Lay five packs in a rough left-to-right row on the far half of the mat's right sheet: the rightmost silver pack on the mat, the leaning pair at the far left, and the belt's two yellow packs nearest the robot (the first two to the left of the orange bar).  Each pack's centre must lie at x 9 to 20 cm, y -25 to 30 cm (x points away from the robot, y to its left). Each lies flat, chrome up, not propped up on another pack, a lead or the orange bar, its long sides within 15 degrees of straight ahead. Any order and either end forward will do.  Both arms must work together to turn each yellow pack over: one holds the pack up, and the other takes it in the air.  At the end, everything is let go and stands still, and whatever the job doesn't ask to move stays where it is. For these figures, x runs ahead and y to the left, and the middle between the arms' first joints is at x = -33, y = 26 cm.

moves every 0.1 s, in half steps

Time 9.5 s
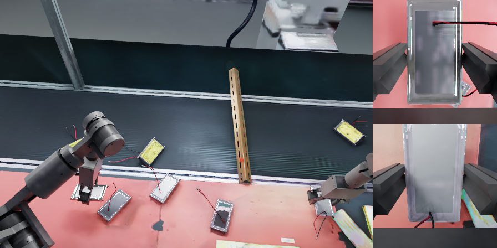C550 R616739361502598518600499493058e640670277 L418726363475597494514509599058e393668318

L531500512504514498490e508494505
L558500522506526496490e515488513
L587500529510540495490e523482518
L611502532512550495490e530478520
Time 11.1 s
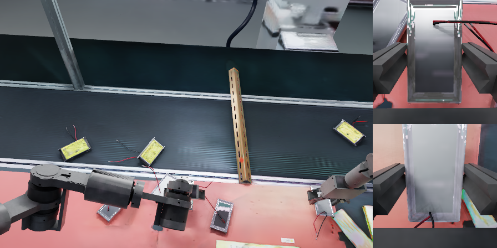C550 R616739361502598518600499493058e640670277 L498736366505592540600498492058e419646330

L516510499502514504490e512490501
L508502499500506500490e504496502
hold
hold
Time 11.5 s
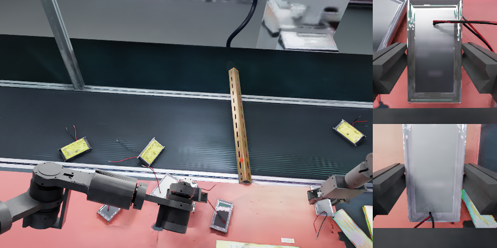C550 R616739361502598518600499493058e640670277 L500737366506591540599499488058e421645330

hold
hold
R500510500 L500510498
R502520500502500502490 L500520498496500502490
R500524498 L500524498
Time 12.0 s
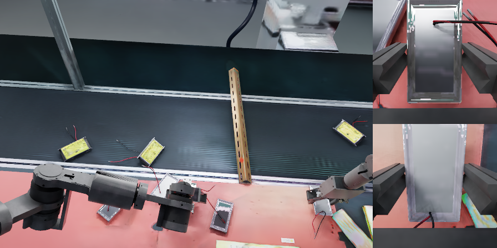C550 R615741362502598519600500493058e639670276 L499740366505592539599500488058e421645330

R500524498 L502522498496500500490
R500522500 L500522496
R500522498 L498520498496498502490e512492501
R500518500 L500516498e512488503
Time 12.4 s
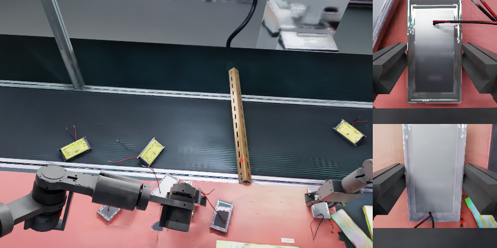C550 R615745361501598519600500493058e639671275 L499744366504593536599501488058e423645329

R500514500 L502512500
R500508500 L500510500
R500506500 L500506500
R498504500500500502514 L500504500500500500514
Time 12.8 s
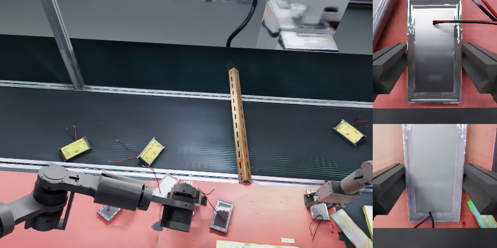C550 R615747362501598519600500493058e638671275 L500746366504593537599501488059e424644328

R500500500500500500508 L500502500500500500508
R502500500500500500506 L500500500500500500507
hold
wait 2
R500488500 L500488498
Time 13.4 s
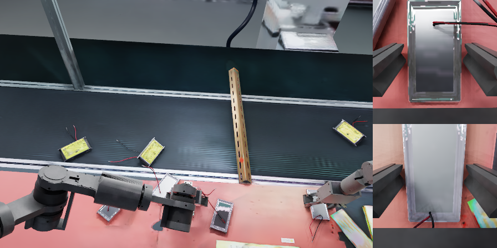C550 R615747361501598519600501493066e639671274 L500746366504593537599501488065e424644329

R500476500 L500476500
R500472500500500500508 L500472500500500500509e496478522
R500474502500500500508 L500472500500500500509e496476522
R500472502500500500507 L500472502500500500507
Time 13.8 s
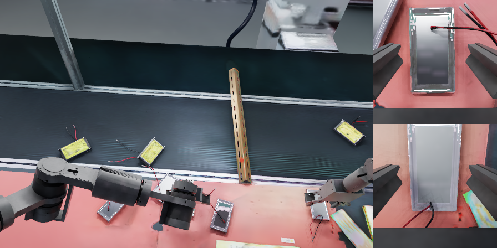C550 R615742360501598518600500493072e640670275 L500740365504593537599501487071e424641332

R500472500 L500472502
R500474500 L500474502
R500474502 L500474502
R500484502 L500484500
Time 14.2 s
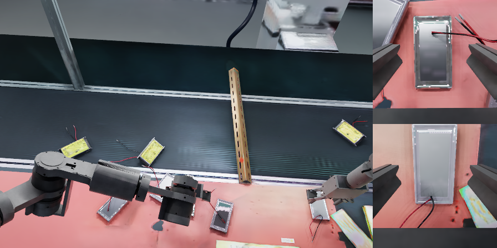C550 R615737361501598518600500493072e640669277 L500735366504593537599501487072e423639334

R500496500 L500496502
hold
Le498492506
L492500501e494500502
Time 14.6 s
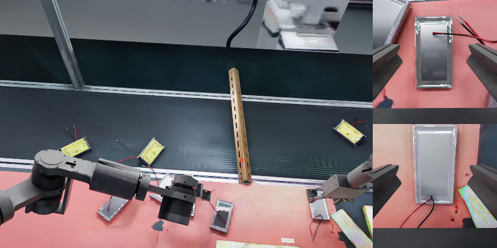C550 R615737361501598518600500493072e640669277 L500734366504593536599501488072e423638334

L473504508496504506500e485504507
L445512512491508515500e479496516
L423512518485508517500e468490525
L405512519481512519500e458488531
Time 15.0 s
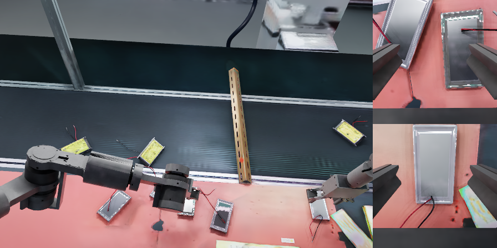C550 R615737361501598518600500493072e640669277 L487737368497596529597510480072e417637338

L391510518478514522500e450484534
L389504513473516520500e446480534
L388496507469516516500e441478537
L394490498467518513500e438478533
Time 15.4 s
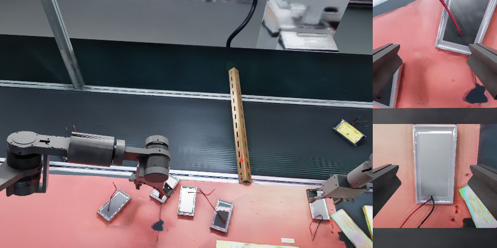C550 R615737361501598518600500493072e640669277 L464737370486598509591517463072e406633345

L399484494466518507500e436476531
L411478489466518503500e438476529
L425476488470516500500e446476522
L441474487474514496500e451478518
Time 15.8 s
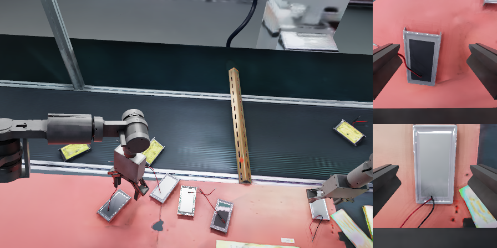C550 R615737361501598518600500493072e640669277 L446733368484598488584508447072e394629350

L453476490478512496500e457482515
L469480490484508495500e471486510
L483486493492504497500e480490506
L494494498e492496503
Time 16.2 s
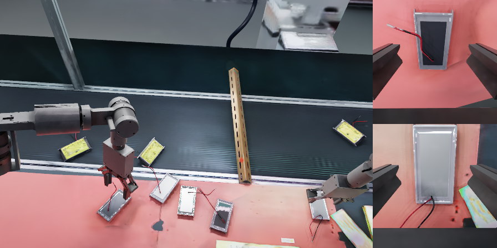C550 R615737361501598518600500493072e640669277 L440729366485597480582500442072e388627352

hold
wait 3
L496510496
L494520494
L493524492500502500500
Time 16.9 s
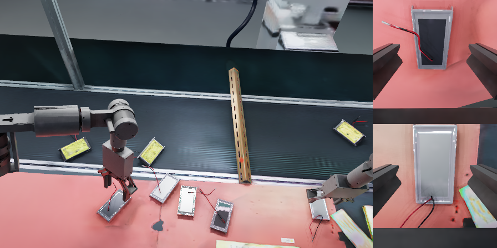C550 R615737361501598518600500493072e640669277 L439731365485597479581500442072e387628352

L493524492
L491524493
L491524493500502500500
L494524494
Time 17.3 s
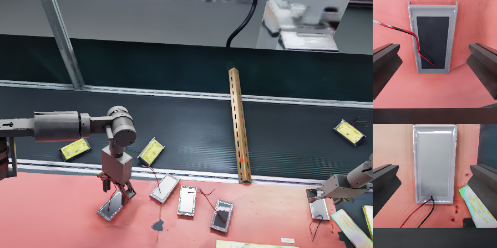C550 R615737361501598518600500493072e640669277 L438736364485597479580500441072e386630350

L496524496
L498524496
L498524498
L500524498
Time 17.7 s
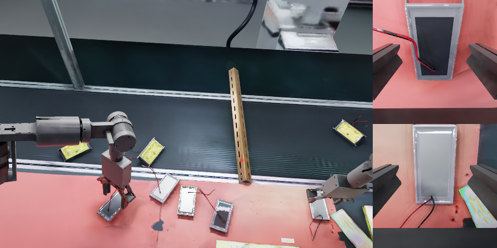C550 R615737361501598518600500493072e640669277 L437741363485597479580500441072e387633349

L500524500
L500520500
L500516498
L500512500
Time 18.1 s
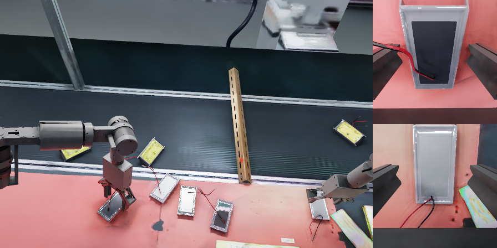C550 R615737361501598518600500493072e640669277 L437745363485597479580500441072e388634348

L500508500
L500502500500500500473
L500500500500502500473
L500500500500502500480
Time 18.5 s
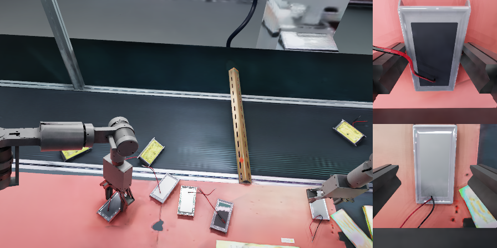C550 R615737361501598518600500493072e640669277 L437746363485597479580500440058e388635348

L500500500500500500487
L500500500500500500487
L500500500500500500487
L500488500
L500478500
L500472500
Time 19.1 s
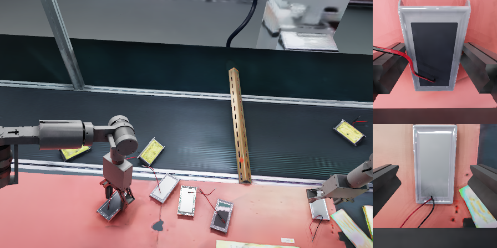C550 R615737361501598518600500493072e640669277 L437744363485597480580500440058e388634349

L500472502
L500474502
L500472500
L500472500
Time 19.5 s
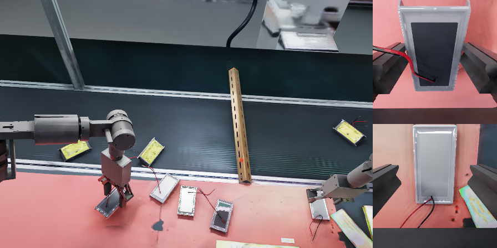C550 R615737361501598518600500493072e640669277 L437738363485597480580500440058e386631350

L500474502
L500486502
L502496500
hold
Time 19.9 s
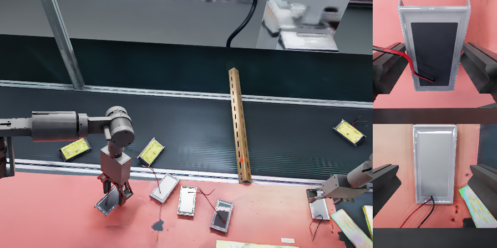C550 R615737361501598518600500493072e640669277 L437735363485597480580500440058e385630351

hold
L504498500500498500490e502500500
L512496503502492500490e508498501
L527494506504484500490e518496501
L541492509504478500490e528494500
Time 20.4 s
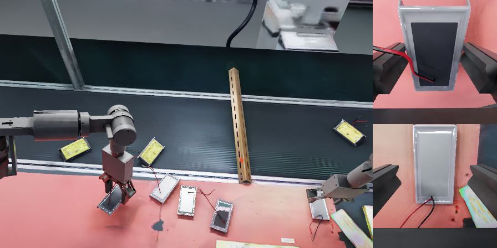C550 R615737361501598518600500493072e640669277 L440734364486597480585501447058e387629351

L553488510506472502490e538492499
L563484511508466501490e542488499
L569484513508462499490e544488499
L575480512508458499490e546486496
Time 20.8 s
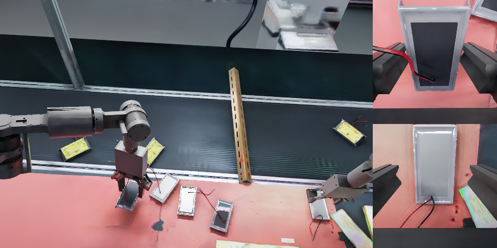C550 R615737361501598518600500493072e640669277 L454731367491598483596504473058e397627351

L581476512508456499490e552484496
L583474510508456497490e552482494
L585472508508454497490e552480492
L585472508508452497490e557480490
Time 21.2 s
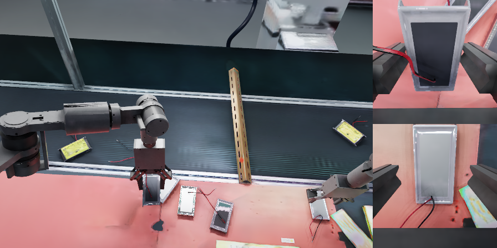C550 R615737361501598518600500493072e640669277 L471725369498599486599504510058e408623349

L583472506506454498490e555480488
L581470504506456498490e555480486
L576470500504458498490e551480484
L568472501504460498490e545482485
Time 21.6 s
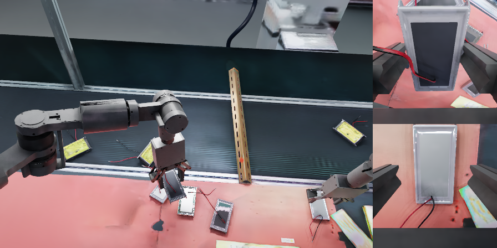C550 R615737361501598518600500493072e640669277 L487720370503599490590502543058e418619346

L560474499504464496490e537484487
L552478498502472496490e531486488
L540482499500478498490e529488488
L530486498500482498490e521492490
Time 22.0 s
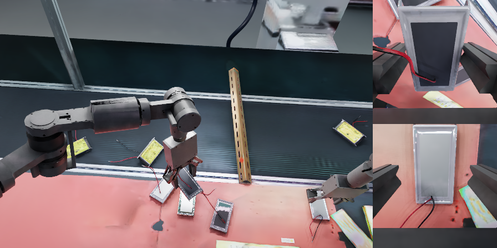C550 R615737361501598518600500493072e640669277 L497715369507599492579499561058e425616344

L518492499502490500490e510496495
L506498500e504498498
hold
hold
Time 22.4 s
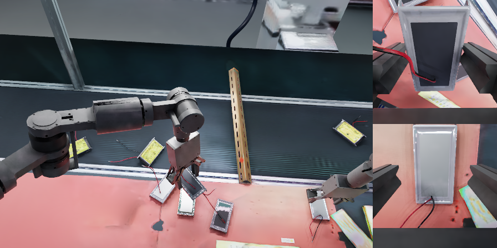C550 R615737361501598518600500493072e639670278 L499715369507599492577499563058e426616343

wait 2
R452500508504490502500e480508506
R331490521512466505500e430528525
R191464526523440510500e369540548
R286470514517460509500e408526533
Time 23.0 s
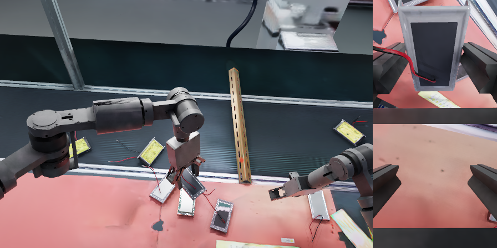C550 R577732365490596528598504520072e624674283 L499715369507599492577499563058e426616343

R247434501525452510500e388518537
R149382477539430511500e341514548
R267414476525454508500e396504532
R325420465523464508500e417498520
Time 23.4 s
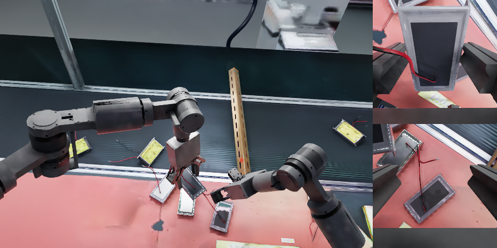C550 R524714361472587540584502555072e602676290 L499715369507599492577499563058e426616343

R341420462523466508500e425496514
R410452477512482505500e457496509
R486492497
hold
